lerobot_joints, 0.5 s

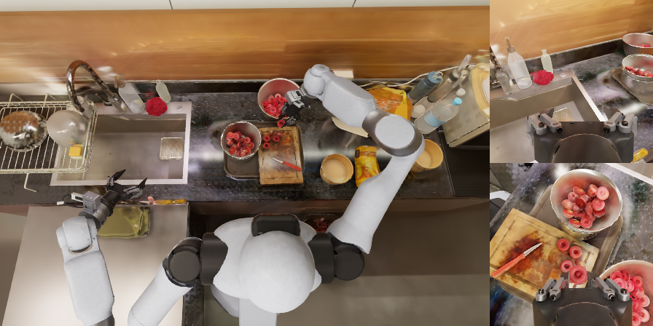R joints -126 -63 75 72 51 6 -67, 547 -114 152, -8 33 -94, 89 45 8, 31. L joints 134 -52 -112 -122 -51 33 49, 300 460 245, 76 -29 -58, -37 -93 -2, 90. Camera 14 58 1235, 31 -1 -95, -2 -100 0
{"right_j1.pos": -126.5, "right_j2.pos": -63.3, "right_j3.pos": 74.7, "right_j4.pos": 72.1, "right_j5.pos": 51.2, "right_j6.pos": 6.0, "right_j7.pos": -66.6, "right_grip.pos": 35, "left_j1.pos": 133.8, "left_j2.pos": -52.1, "left_j3.pos": -111.7, "left_j4.pos": -122.3, "left_j5.pos": -51.5, "left_j6.pos": 33.3, "left_j7.pos": 48.7, "left_grip.pos": 100}

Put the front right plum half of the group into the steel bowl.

{"right_j1.pos": -134.0, "right_j2.pos": -66.4, "right_j3.pos": 77.0, "right_j4.pos": 54.5, "right_j5.pos": 61.9, "right_j6.pos": -6.5, "right_j7.pos": -69.2, "right_grip.pos": 29, "left_j1.pos": 133.8, "left_j2.pos": -52.1, "left_j3.pos": -111.7, "left_j4.pos": -122.3, "left_j5.pos": -51.5, "left_j6.pos": 33.3, "left_j7.pos": 48.7, "left_grip.pos": 100}
